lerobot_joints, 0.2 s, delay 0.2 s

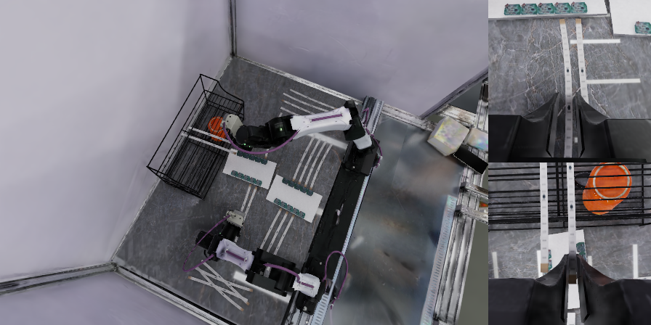R joints 34 124 119 -44 25 25, 487 -48 194, 73 -1 -68, -2 -100 0, 8. L joints 3 126 77 -47 67 97, 375 180 25, 0 -92 -39, -100 0 1, 19. Camera 305 291 1142, 12 -28 -95, -91 -42 1
{"right_j1.pos": 33.9, "right_j2.pos": 123.9, "right_j3.pos": 119.2, "right_j4.pos": -44.0, "right_j5.pos": 25.1, "right_j6.pos": 25.3, "right_grip.pos": 10, "left_j1.pos": 2.6, "left_j2.pos": 126.0, "left_j3.pos": 76.9, "left_j4.pos": -46.9, "left_j5.pos": 66.5, "left_j6.pos": 96.6, "left_grip.pos": 23}

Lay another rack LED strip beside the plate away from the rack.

{"right_j1.pos": 34.4, "right_j2.pos": 122.0, "right_j3.pos": 116.7, "right_j4.pos": -42.5, "right_j5.pos": 26.0, "right_j6.pos": 25.0, "right_grip.pos": 0, "left_j1.pos": 2.6, "left_j2.pos": 125.3, "left_j3.pos": 78.0, "left_j4.pos": -49.7, "left_j5.pos": 66.5, "left_j6.pos": 97.2, "left_grip.pos": 23}
